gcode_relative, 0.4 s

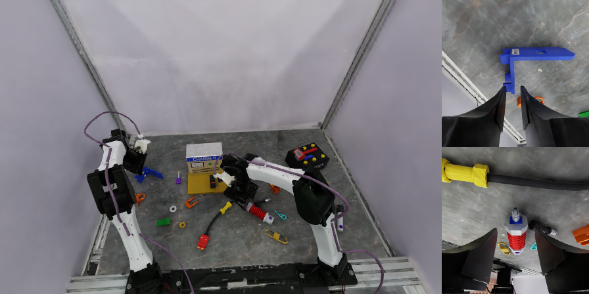R 280 -52 54, 0 2 -100, 77 -63 -1, 60. L 458 445 70, 29 -14 -95, -44 -90 0, 24. Camera -123 67 893, 65 -2 -76, -5 -100 -2

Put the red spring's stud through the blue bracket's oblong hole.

T1 G91 G1 X-0.3 Y0.0 Z0.7 A-0.2 B0.3 C0.2 S59.9
T2 G91 G1 X-0.3 Y0.1 Z0.0 A0.0 B0.0 C0.0 S23.3
